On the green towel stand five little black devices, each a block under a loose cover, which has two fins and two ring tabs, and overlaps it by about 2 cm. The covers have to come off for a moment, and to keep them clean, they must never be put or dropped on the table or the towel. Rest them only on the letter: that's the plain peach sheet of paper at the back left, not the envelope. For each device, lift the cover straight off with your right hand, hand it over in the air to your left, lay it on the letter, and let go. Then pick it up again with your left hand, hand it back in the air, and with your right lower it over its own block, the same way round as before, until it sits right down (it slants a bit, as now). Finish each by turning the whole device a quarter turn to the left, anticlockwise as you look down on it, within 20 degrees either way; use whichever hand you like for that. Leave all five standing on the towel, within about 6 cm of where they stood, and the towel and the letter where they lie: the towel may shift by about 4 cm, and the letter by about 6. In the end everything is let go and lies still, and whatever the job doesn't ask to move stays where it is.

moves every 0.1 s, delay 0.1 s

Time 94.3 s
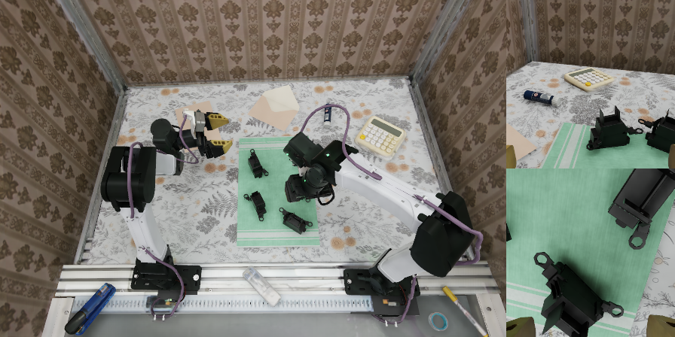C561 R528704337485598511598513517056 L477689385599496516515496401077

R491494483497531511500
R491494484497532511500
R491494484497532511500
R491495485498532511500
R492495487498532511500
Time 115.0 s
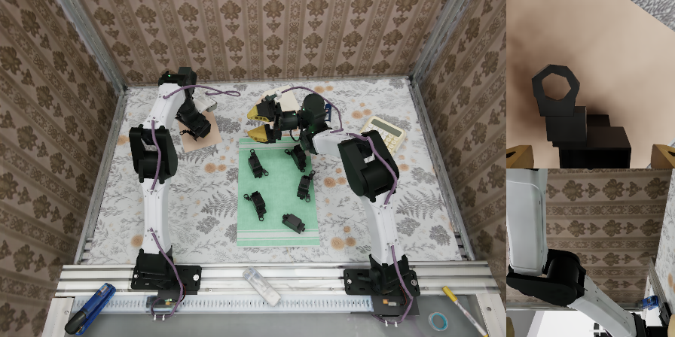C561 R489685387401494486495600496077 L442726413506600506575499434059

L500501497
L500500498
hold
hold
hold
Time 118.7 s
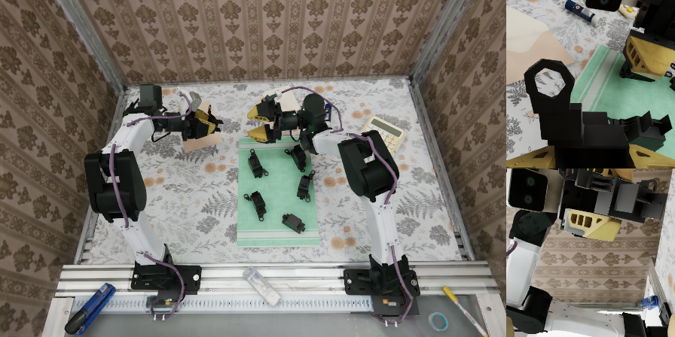C561 R489685387401494486495600496077 L464691393590537525535477409030

L528460481528512472490
L526458480529512472490
L526459478527511476490
L528465475524510479490
L533476474519509483490
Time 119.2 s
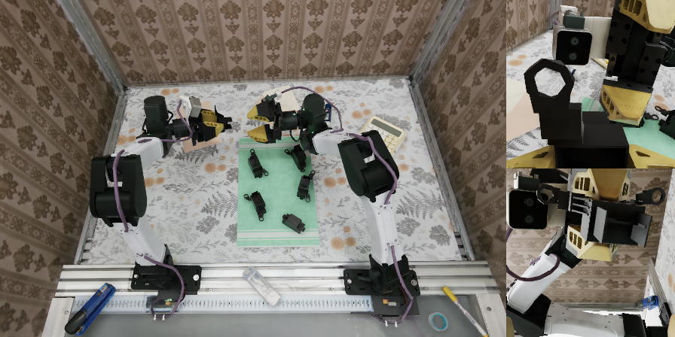C561 R489685387401494486495600496077 L471686392597510524525485404030

L534486475515508487490
L530487478513506491490
L523485484512503494490
L512483494511499496490
L508489497508497497490
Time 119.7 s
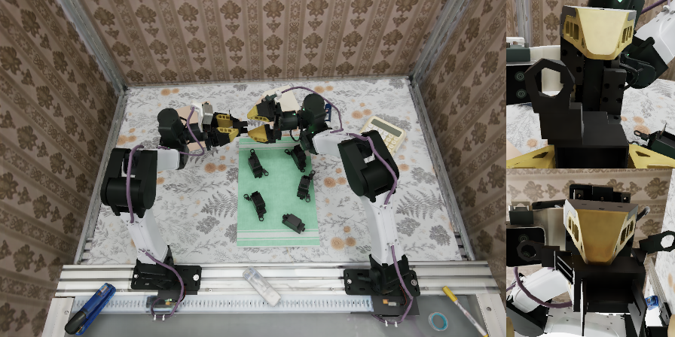C561 R489685387401494486495600496077 L483684386599498513513492401030

L508493500506496497490
L508495500505496498490
L508496501504496498490
L507496502504496498490
L506496502504496498490
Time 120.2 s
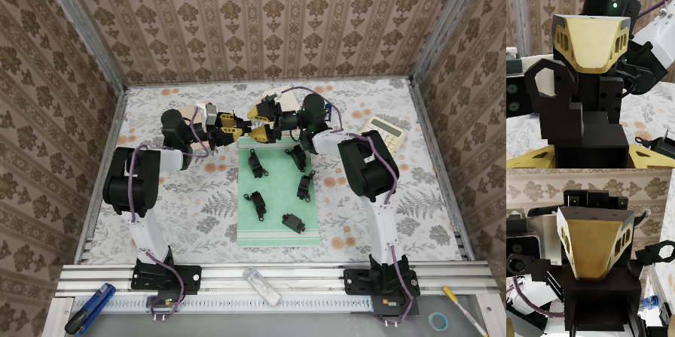C561 R489685387401494486495600496077 L486684386599497513513493401030

L504495502505496498490
L501493502505496498490
L500492501506496498490
L500492501506496498490
L500492501506496498490
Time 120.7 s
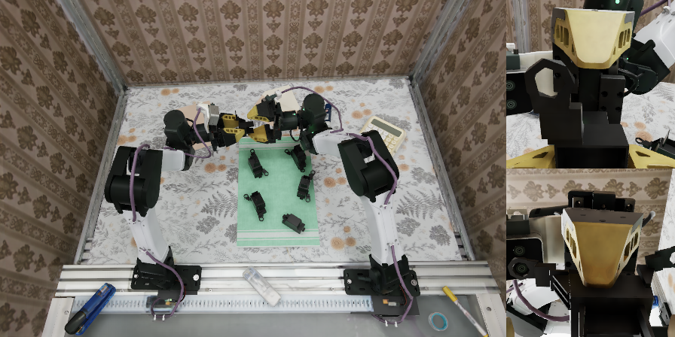C561 R489685387401494486495600496078 L487685386599497514514493401030

L500493500505497499490
L500495499503498499490
L500497498
L500497497
L500497498
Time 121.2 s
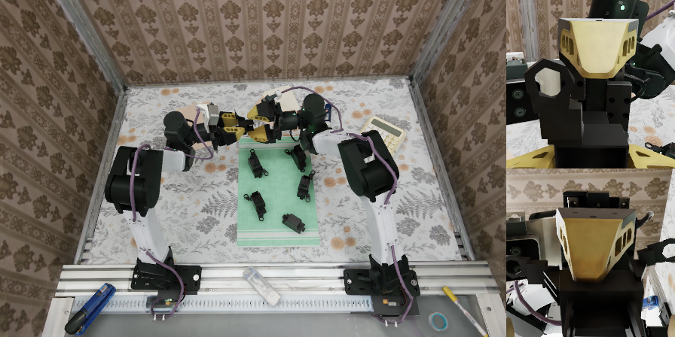C561 R489685387401494486495600496078 L487684387598495517517496401030

L500496498
L500496499
L500496499
L500496499
L500497499
L500496499
L500497499
L500497499
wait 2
